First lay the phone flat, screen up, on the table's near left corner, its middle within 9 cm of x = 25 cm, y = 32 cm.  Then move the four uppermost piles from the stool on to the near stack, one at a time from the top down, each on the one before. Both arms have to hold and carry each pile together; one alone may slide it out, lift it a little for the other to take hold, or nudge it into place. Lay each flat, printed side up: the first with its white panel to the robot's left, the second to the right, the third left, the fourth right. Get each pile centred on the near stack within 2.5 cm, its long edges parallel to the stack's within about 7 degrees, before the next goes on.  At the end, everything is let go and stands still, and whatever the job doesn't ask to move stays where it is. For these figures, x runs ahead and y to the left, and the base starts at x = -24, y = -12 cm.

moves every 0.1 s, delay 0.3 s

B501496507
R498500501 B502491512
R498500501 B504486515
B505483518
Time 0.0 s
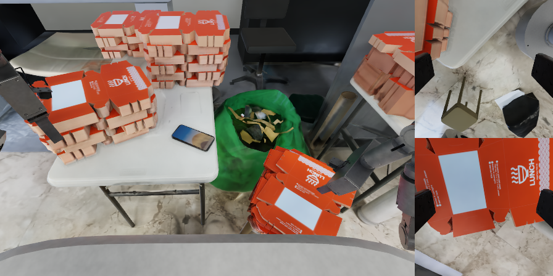C549 R603654333498597523574486566094e636639284 L394597338501600498574498432094e351577320 E500548

B506482519
B506482519
B506483520
B505483520
B505483520
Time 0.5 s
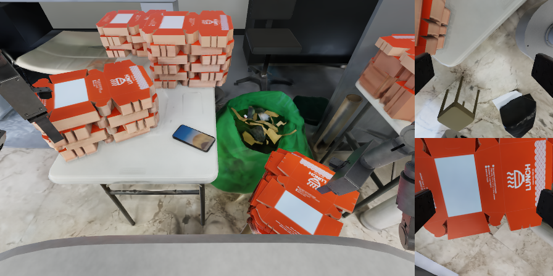C549 R603653334498597523575486565094e636638285 L395596341501600498573498432094e352576323 E500548

B505482520
B506482520
B506482520
B506482520
B506482520
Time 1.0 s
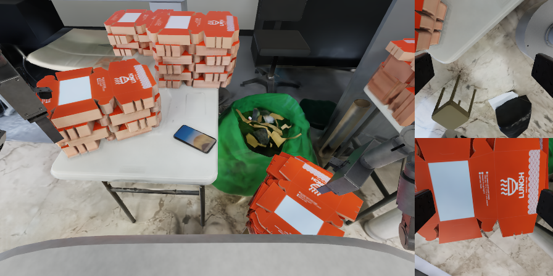C549 R606651336498597523574486565094e639636287 L398594342501600498573498432094e355575325 E500548

B505482520
B505482520
B505482520
B506483520
B506483520
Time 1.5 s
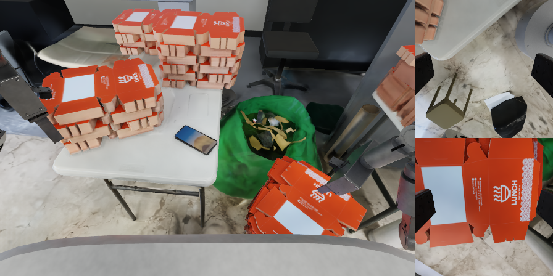C549 R603649332498597523574486566094e636634283 L395593337501600498574498432094e352573319 E500548

B506483520
B505482520
B505482520
B505482520
B506482520
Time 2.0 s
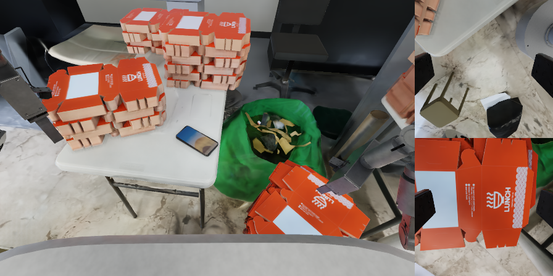C549 R603655335498597523574486566094e636640286 L395598340501600498574498433094e352578322 E500548

B506482520
B506482520
B505482520
B505482520
B505482520
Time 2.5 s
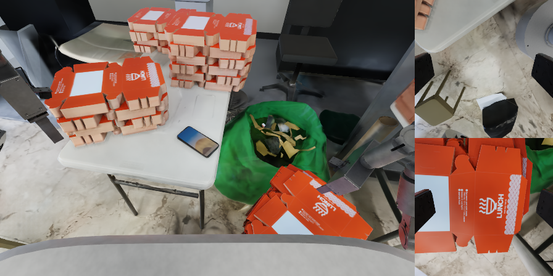C549 R604658335498597523574486566094e637643286 L396601340501600498574498432094e353581322 E500548

B505482520
B506482520
B506482520
B506482520
B504487514
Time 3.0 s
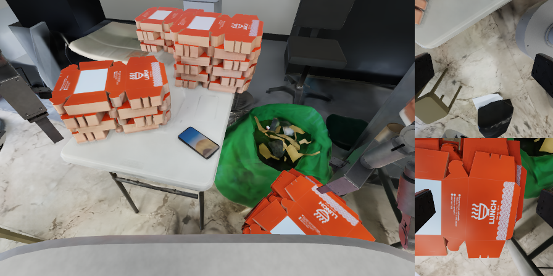C549 R606652333498597523575486565094e638637283 L398595341501600498573498431094e354575323 E500548

B502492509
B501496505
hold
hold
hold
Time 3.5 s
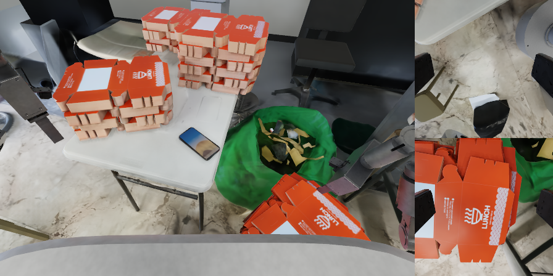C549 R605653336498597523573486566094e638638287 L396596339501600498574498433094e354576321 E500548

hold
L506502502500498500500
L511503505499495500500
L524507509498490500500e504488505
L536510513498486501500e511487508
L544511515499483501500
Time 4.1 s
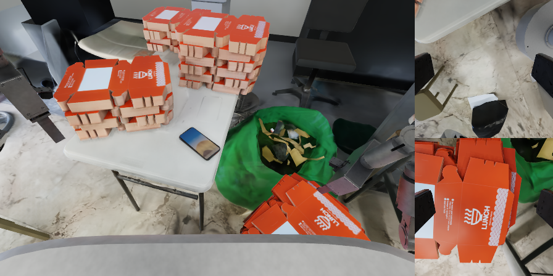C549 R605653336498597523574486566094e638638287 L398597340501600498576498435094e355576322 E500548

L551512516499481501500
L554512515499481501500
L555511514499481501500
L555511513499480501500
L555511512500480502500
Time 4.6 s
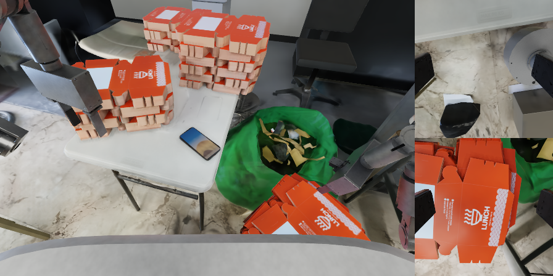C549 R605653336498597523574486566094e638638287 L420603348501600495593497463094e368574328 E500548

L555510511501481502500e557509506
L555510511502481502500e559511503
L555511511502480502500
L554511511502479502500
L553510512503479502500
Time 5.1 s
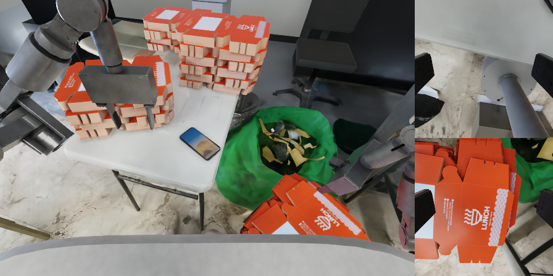C549 R605653336498597523574486566094e638638287 L449609356500600495600500501094e394575334 E500548

L553510512504479502500
L552510513505478502500e552495490
L551510514505477502500e553493487
L546509513505479502500
L540509512505481502500
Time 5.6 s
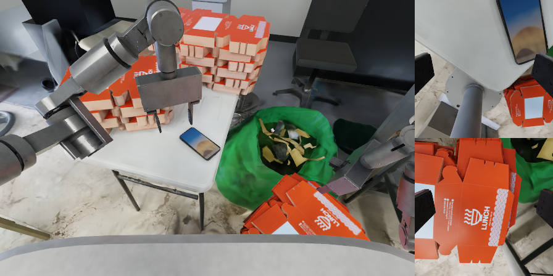C549 R605653336498597523574486566094e638638287 L477615363497600500590503543094e420574333 E500548

L528514509504487501500
L516519508503492500500
L507519505502495500500
L501516502
L500509501
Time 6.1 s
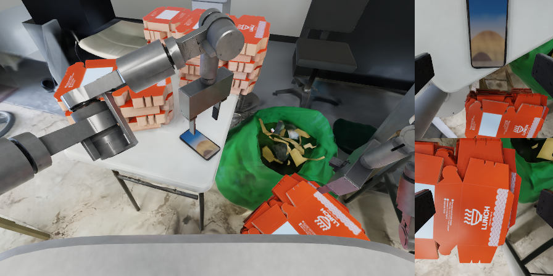C549 R605653336498597523574486566094e638638287 L498622370493600507571500570094e439566329 E500548

L500503500
hold
hold
R500507500e500507500 L500506500e502505499
R500514500e500514500 L500513500e502512499
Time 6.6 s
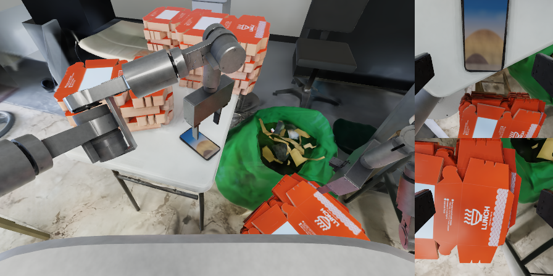C549 R605653336498597523574486566094e638639287 L499627371493599508569499573094e439568328 E500548

R500516499e500518505 L500517500e502515500
R500517500e501520505 L500518500e502517500
R500518500e500518502 L500518500e502517499
R500517499e501519505 L500517500e502516500
R500518500e501520506 L500518500e502517500
R500518500e500519503 L500518500e502517500
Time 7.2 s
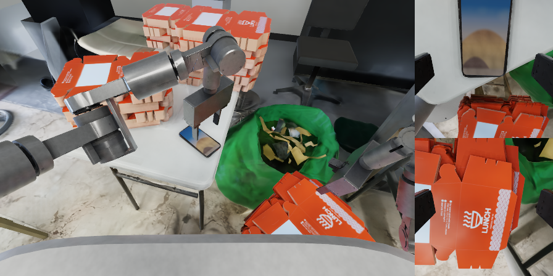C549 R607654335498597523574486566094e640638285 L501628371492599508569499572094e441568329 E500548

R500511499e501513507 L500511500e502510500
R500506500e501508507 L500505500e502505500
R500502500e501505507 L500502500e502502500
R500502500e501505508 L500503500e502502500
R500503500e501506508 L500503500e501502500
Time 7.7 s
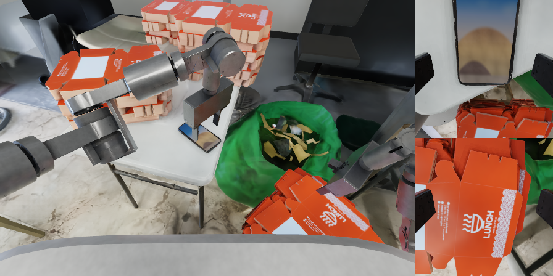C549 R605656334498597523574486566094e638640284 L499630370492599508569499572094e439570328 E500548

R500503500e501507509 L500503500e501502500
R500504501e501505504 L500504500e502503500
R500503500e500503502 L501503500e502502499
R500502500e500504503 L501503500e502502499
R500502500e500504504 L500503499e501502500
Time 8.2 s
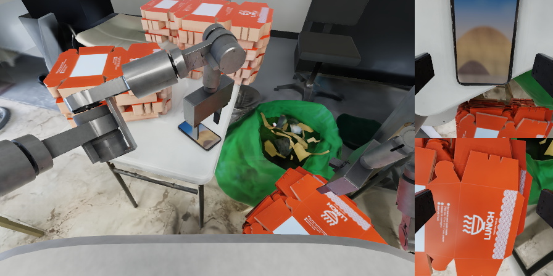C549 R603651329498597523575486565094e636636279 L499626366493599508570499571094e438565325 E500548

R500503500e501504504 L500503500e501502500
R500503500e501505505 L500502500e502502500
R500503500e501505506 L500502500e501502500
R500503500e501506507 L500503500e501502500
R500503500e501506508 L500503500e501503500
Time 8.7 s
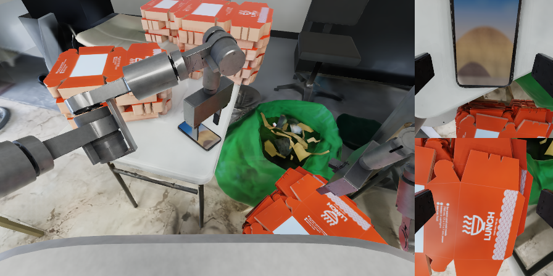C549 R605653335498597523575486565094e637638284 L500628372493599508570499571094e439567330 E500548

R500503500e501506509 L500503500e501503500
R500503501e501505504 L500504500e501503500
R500502500e500503502 L500503500e501502500
R500503500e500504502 L500503500e502502500
R500503500e501504503 L500503499e502502500
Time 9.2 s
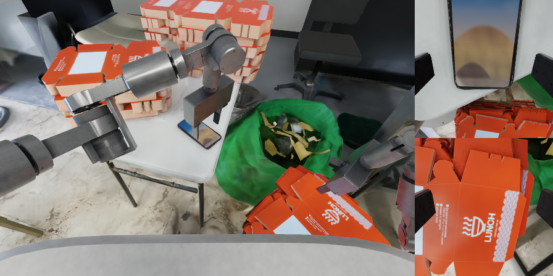C549 R605652335498597523575486565094e637637285 L500626372493599508570499571094e439566330 E500548

Re501503504 Le501501500
Re501503505 Le502500500
Re501503505 Le502500500
Re501503505 Le502499500
Re501503505 Le502499500
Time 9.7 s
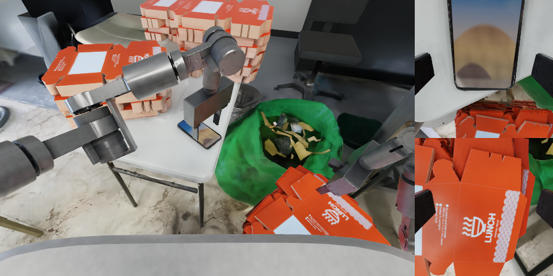C549 R605656327498597523574486566094e638640277 L500630364493599508569499572094e440570322 E500548

Re501503505
Re501503505
Re501503505
Re501503505
L494500500500497500500
L488500499500494499500
L481501498499490498500
L475502497499487498500e484530501
L473502498500487498500e484534499
L474503497499487498500
L473502497499487498500
L473502497500486498500
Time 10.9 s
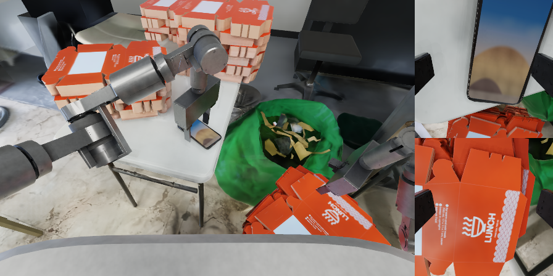C549 R606656327498597523574486566094e638640277 L491630362494600507556498583094e432577323 E500548

L473502497500486498500
L473502497499487497500
L473502498499487497500
L473501498500487498500
L473501497500487498500
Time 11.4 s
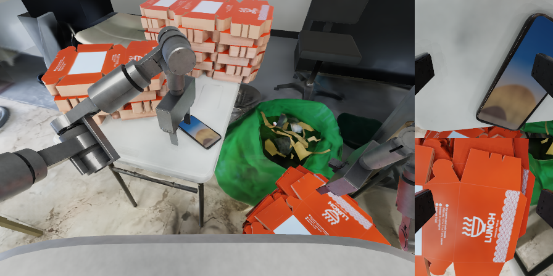C549 R606656327498597523574486566094e638640277 L477630361497600505532496595094e421588324 E500548

L473502497499487498500
L473502497499486498500
L474501497500486498500e492523491
L474502497500487498500e496524490
L473503497499486497500
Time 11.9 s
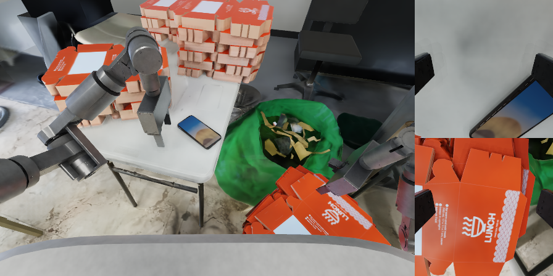C549 R606656327498597523574486566094e638640277 L463631359501600504506496600094e410596322 E500548

L473502497500487497500
L473501497500487498500e499520490
L474501497499486498500e507520489
L475502497499486497500
L474502497500487498500
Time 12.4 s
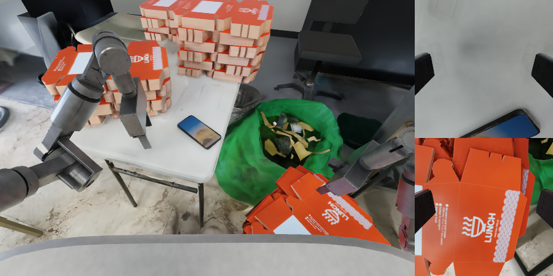C549 R606656327498597523574486566094e638640277 L448631358505600504480497598094e404606318 E500548

L474501497500487498500e505514491
L477503498500487498500e510514490
L479505497499488498500
L489510499499494498500
L498515501e511512491
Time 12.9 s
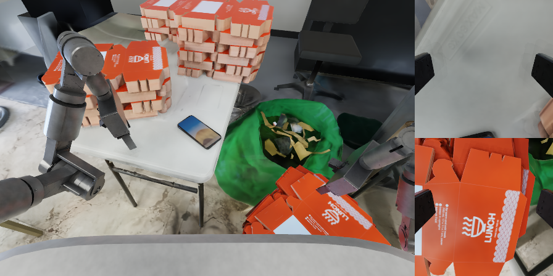C549 R606656327498597523574486566094e638640277 L434631357507600506455498589094e405614313 E500548

L500509500e514509493
L501502499
hold
hold
L500502500
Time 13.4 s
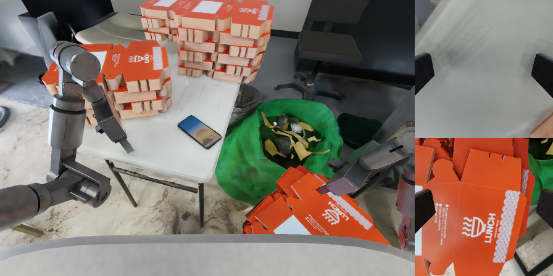C549 R606656327498597523574486566094e638640277 L430636356509599506449500586094e409619310 E500548

L500503500
L500503500e513503496
L500502500e517503496
L501502500
L500503500501499500500
L500503500
L500502499e509502497
L500502500e510501497
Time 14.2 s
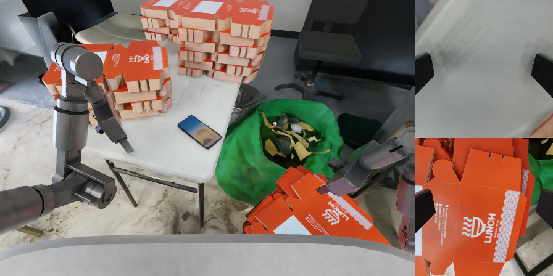C549 R606656327498597523574486566094e638640277 L430637356509599506448500585094e412620309 E500548

L501503500
L500503500
L500503500
hold
hold
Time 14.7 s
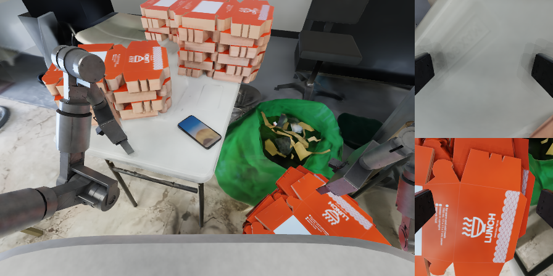C549 R606656327498597523574486566094e638640277 L430638356509599507448499585094e415621307 E500548

L500502500e506501498
L500503500e506501498
L501503500
hold
L500502500
